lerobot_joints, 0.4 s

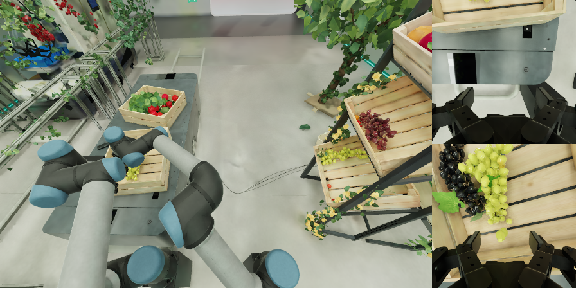R joints -132 -41 49 -112 -87 58, 462 497 200, 12 23 -97, -14 -96 -25, 67. L joints -162 -117 117 -90 -90 18, 241 471 311, -2 -1 -100, 2 -100 1, 85. Camera -53 -35 978, 65 4 -76, 3 -100 -3
{"right_j1.pos": -131.9, "right_j2.pos": -41.3, "right_j3.pos": 48.9, "right_j4.pos": -112.1, "right_j5.pos": -86.5, "right_j6.pos": 58.0, "right_grip.pos": 79, "left_j1.pos": -161.5, "left_j2.pos": -116.5, "left_j3.pos": 116.9, "left_j4.pos": -89.6, "left_j5.pos": -90.4, "left_j6.pos": 17.7, "left_grip.pos": 100}

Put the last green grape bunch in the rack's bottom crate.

{"right_j1.pos": -131.6, "right_j2.pos": -30.0, "right_j3.pos": 35.9, "right_j4.pos": -110.9, "right_j5.pos": -86.2, "right_j6.pos": 61.9, "right_grip.pos": 80, "left_j1.pos": -161.5, "left_j2.pos": -116.5, "left_j3.pos": 116.9, "left_j4.pos": -89.6, "left_j5.pos": -90.4, "left_j6.pos": 17.7, "left_grip.pos": 100}
